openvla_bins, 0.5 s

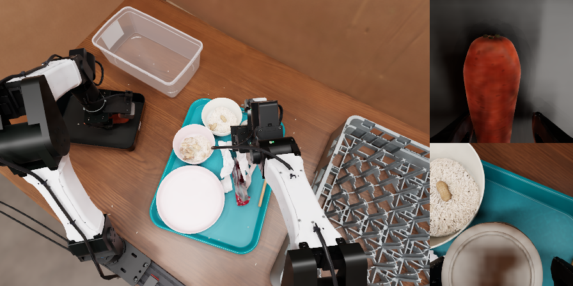R 102 -28 767, -7 -20 98, 99 -10 5, 75. L -324 -68 840, 1 40 92, 11 91 -39, 40. Camera 773, -1 -37 -93

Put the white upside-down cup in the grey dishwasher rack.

128 129 128 129 128 128 164 128 128 128 128 128 128 120
